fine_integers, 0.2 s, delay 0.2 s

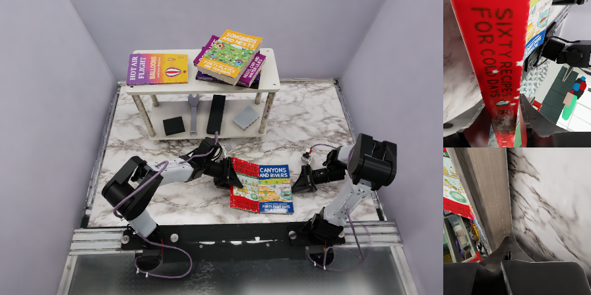R 174 -248 12, 3 86 -50, -2 -50 -86, 0. L 176 -22 73, -8 -84 -54, 1 -54 84, 28. Camera -146 52 945, 49 -2 -87, -3 -100 0
17401,-24751,1227,-20968,357,-213,0,17597,-2216,7280,21448,-318,-887,2809

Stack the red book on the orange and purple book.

17425,-24737,1305,-20948,407,-183,0,18240,-1687,6744,21449,-419,-430,0
